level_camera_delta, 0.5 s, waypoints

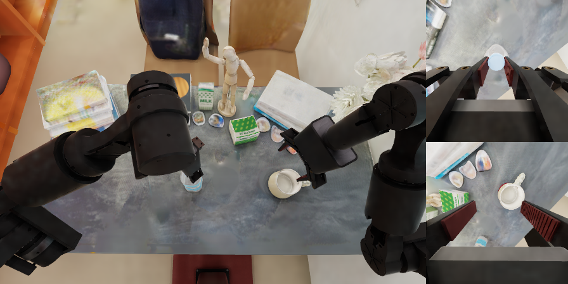R 217 592 145, -2 100 4, 45 5 -89, 84. L -63 586 123, 2 100 -5, 67 -5 -74, 31. Camera 764, 1 94 33, 100 -1 0

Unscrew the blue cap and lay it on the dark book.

R501503499499500500501 L560498525506499502469
